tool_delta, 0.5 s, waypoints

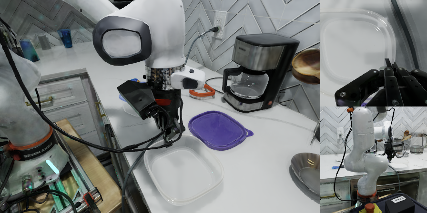R 15 351 333, 4 99 -12, -48 13 87, 4. Camera 398, -1 57 82, 100 2 0

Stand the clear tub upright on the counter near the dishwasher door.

R497502505503497500496
